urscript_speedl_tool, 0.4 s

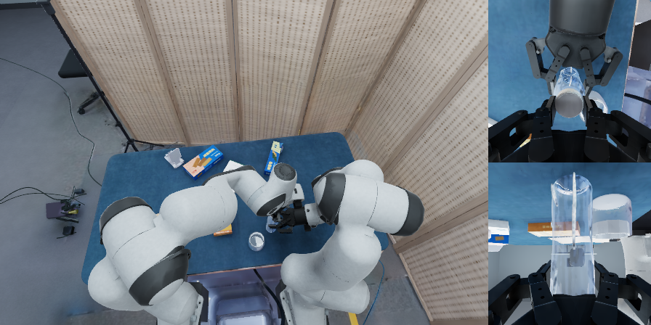R 113 1047 396, -94 35 -1, 1 0 -100, 43. L 118 967 396, -1 100 0, 13 0 -99, 32. Camera 1163, -1 83 56, 100 1 0

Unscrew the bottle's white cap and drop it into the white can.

speedl(in_tool([0.000, -0.001, 0.000, 0.00, 0.00, 0.00]), a=5) # right
rq_move(244) # right
speedl(in_tool([-0.001, 0.000, 0.001, 0.00, 0.00, -1.71]), a=5) # left
rq_move(255) # left
